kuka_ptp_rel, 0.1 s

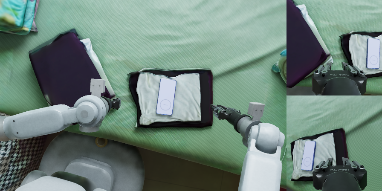R joints -34 29 -17 61 57 -41 -37, 456 -442 112, 25 37 -89, 20 -92 -33, 34. L joints 32 -74 33 -97 -113 14 -86, 363 -42 136, 16 -10 -98, 22 -97 13, 35. Camera 371 -163 1208, 4 1 -100, 28 -96 0

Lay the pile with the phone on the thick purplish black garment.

R: PTP_REL {A1 1.30, A2 0.91, A3 -1.84, A4 -0.25, A5 -1.19, A6 0.02, A7 1.27}
R: GRIP(34.5)
L: PTP_REL {A1 0.56, A2 -1.51, A3 1.17, A4 1.85, A5 3.39, A6 -2.33, A7 2.34}
L: GRIP(33.7)
